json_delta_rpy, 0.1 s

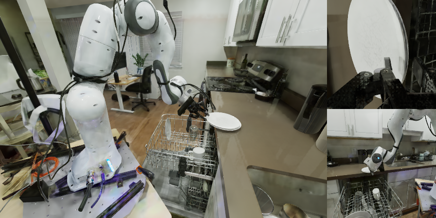R 618 -85 38, 52 -65 -56, -35 43 -83, 33. Camera -17 -513 452, 51 73 -44, 82 -58 -1

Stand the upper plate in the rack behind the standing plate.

{}
